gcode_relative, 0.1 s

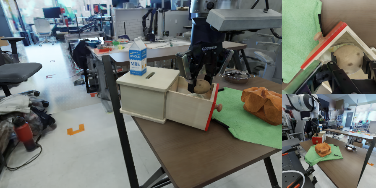R 565 185 106, -1 1 -100, 3 100 1, 44. Camera 261 454 284, 84 -30 -46, -35 -94 -2

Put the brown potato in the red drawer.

G91 G1 X2.2 Y-0.3 Z-2.6 A0.0 B0.0 C0.0 S3.9
